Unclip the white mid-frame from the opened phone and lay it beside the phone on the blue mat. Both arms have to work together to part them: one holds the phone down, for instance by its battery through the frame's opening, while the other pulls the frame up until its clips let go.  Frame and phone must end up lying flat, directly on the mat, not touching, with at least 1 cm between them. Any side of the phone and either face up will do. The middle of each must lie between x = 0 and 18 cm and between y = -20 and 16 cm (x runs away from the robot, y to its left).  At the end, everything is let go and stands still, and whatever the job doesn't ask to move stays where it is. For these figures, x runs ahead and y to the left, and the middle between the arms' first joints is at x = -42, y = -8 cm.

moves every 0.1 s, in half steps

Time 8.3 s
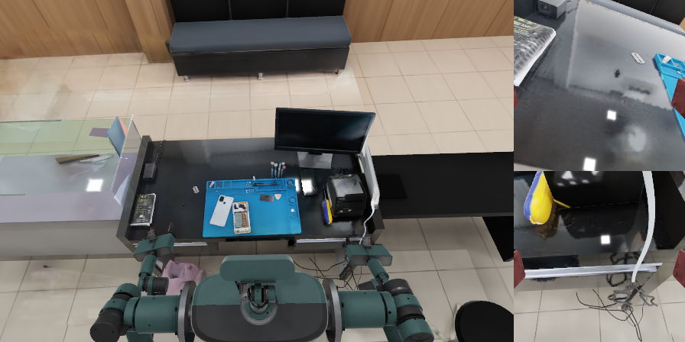C556 R605811367498561579600505499086e615794242 L394807384498535594595473512086e406800246

R483500504 L510500503496502499460
R462500510 L522496508493506496460
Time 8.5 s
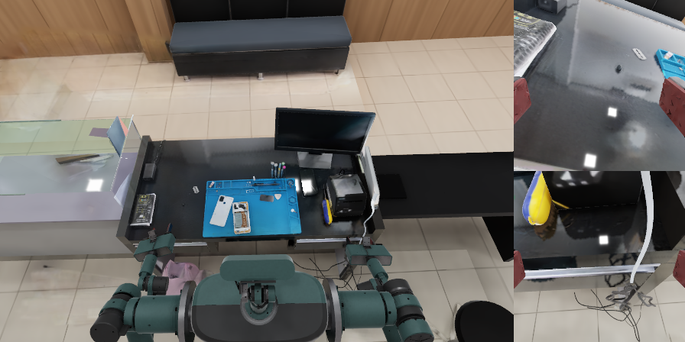C556 R604810368499561579600504498086e614795244 L395808384499538592595473513062e405801247

R423498519502498501500e489520538 L548492518485512493460
R394496528503496500500e477528554 L570494523477516490460
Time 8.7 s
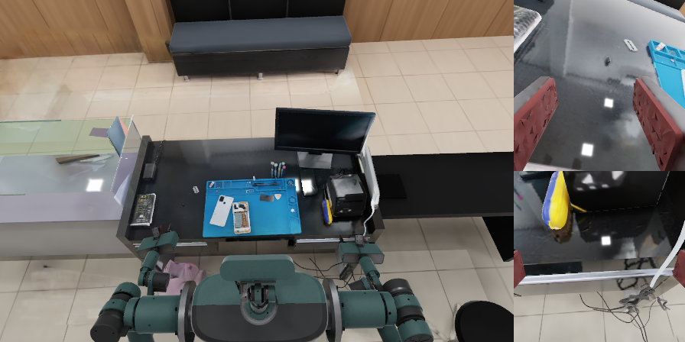C556 R595810370498560580600505499086e611797248 L400808386504545589595471510032e403804254

R380496532503494497500 L580490529472518489460
R376494534 L583490529472520489476
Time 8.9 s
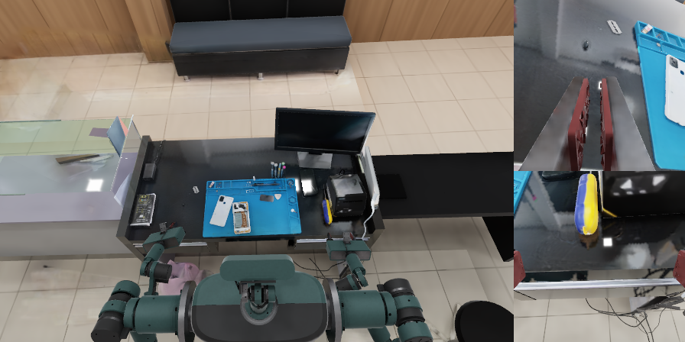C556 R583810373498560580600503500086e605800254 L409808388512555583594468507003e402807266

R374494534503496500500e431524562 L583490529474520488495
R372494532506496500500e438518560 L582490531472520489500
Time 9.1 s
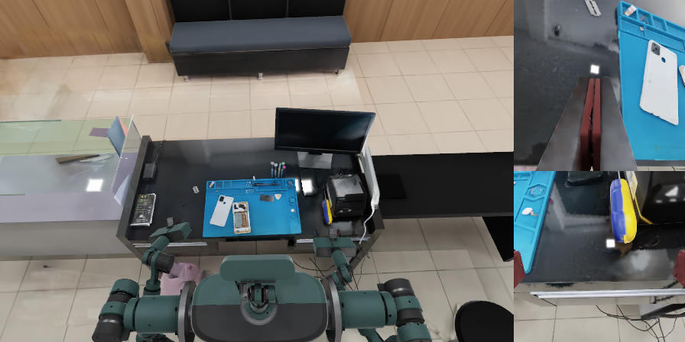C556 R573810376497559581600504501086e599802259 L416808390518561577593465505000e401808276

R375496532 L582490531472520489500
R374496534503496500500 L583490529474520488500
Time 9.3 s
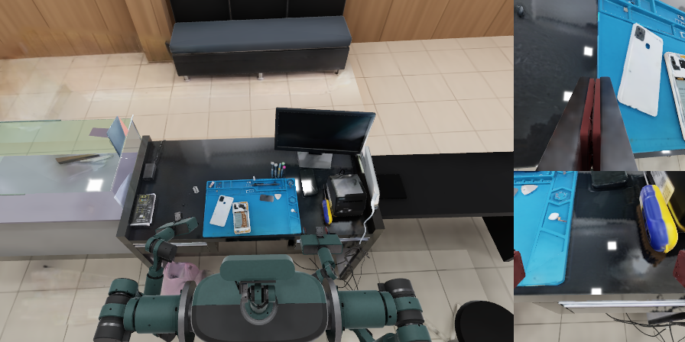C556 R557810380497558581600503502086e589804265 L426808394528570566592461502000e402808292

R376496534 L580492529474518488500
R374496534503496500500 L583494529472520489500
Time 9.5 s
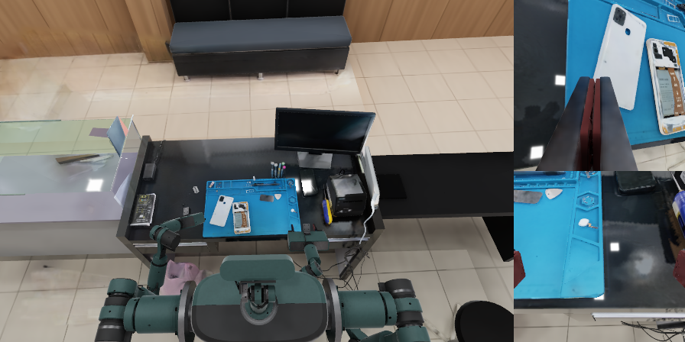C556 R544810384496558582600503503086e581803270 L436809396536575555590457500000e404805304

R372496532504496498500 L583496529472520489500
R376498531504496498500 L582496528474518488500
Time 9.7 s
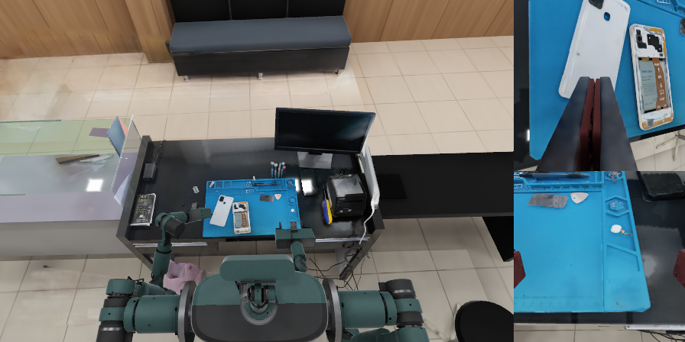C556 R532811387496557582600502504086e574802276 L444810399542579544589454498000e407802314

R373498531504496498500 L583498526472520487500
R376500531504496498500 L581502525471520488500
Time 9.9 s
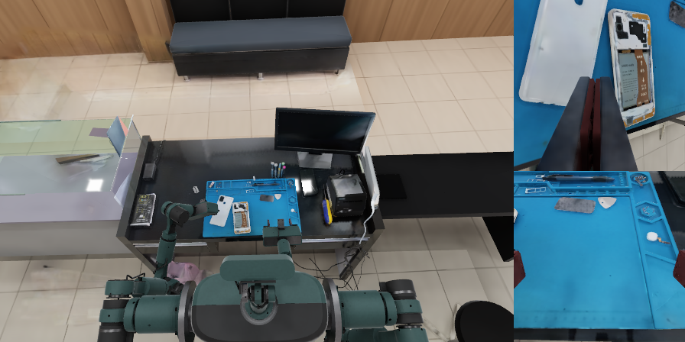C556 R522811390496556583600501505086e568801280 L451810401547581534587450498000e409799320

R375504532504496498500 L583502526472520489500
R378506532503496500500 L580506527474518488500
